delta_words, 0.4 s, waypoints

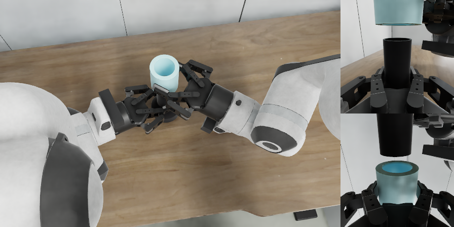R -11 657 374, -89 -17 42, -43 -1 -90, 61. L -14 777 376, 89 8 45, 45 0 -89, 41. Camera 848, 0 92 39, 100 0 0

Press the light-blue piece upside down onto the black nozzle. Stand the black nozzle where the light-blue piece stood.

R down 64 away 1 tipaway 0 close 40 L down 3 near 1 tipaway 0 close 40
